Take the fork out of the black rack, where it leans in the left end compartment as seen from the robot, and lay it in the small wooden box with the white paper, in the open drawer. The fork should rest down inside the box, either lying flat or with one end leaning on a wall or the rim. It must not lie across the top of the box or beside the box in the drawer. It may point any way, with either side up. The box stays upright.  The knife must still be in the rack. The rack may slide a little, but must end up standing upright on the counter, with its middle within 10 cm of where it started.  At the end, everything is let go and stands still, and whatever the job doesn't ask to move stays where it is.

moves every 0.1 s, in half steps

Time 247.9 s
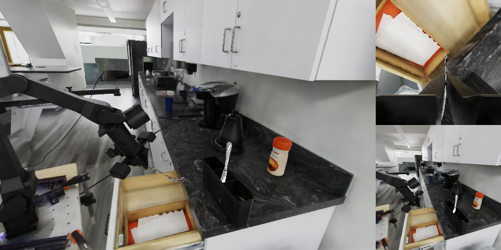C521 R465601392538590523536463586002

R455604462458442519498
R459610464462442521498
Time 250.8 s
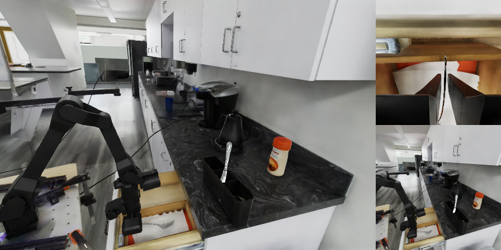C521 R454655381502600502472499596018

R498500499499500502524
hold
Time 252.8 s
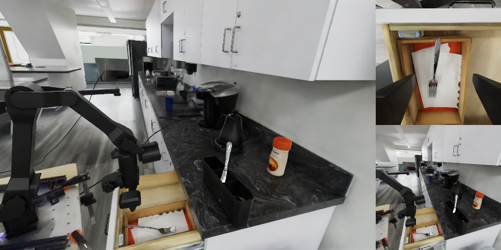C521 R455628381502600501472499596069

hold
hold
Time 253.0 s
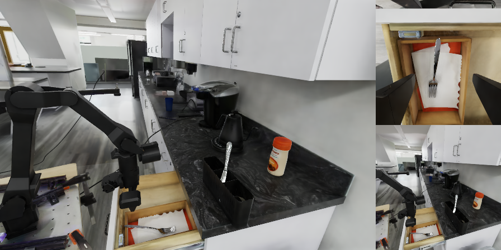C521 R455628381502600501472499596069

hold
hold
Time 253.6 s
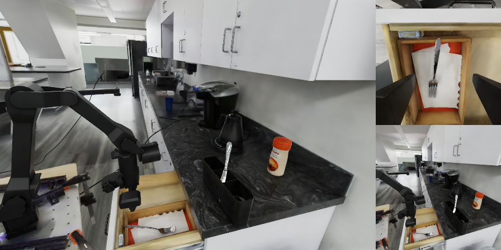C521 R455628381502600501472499596069

done
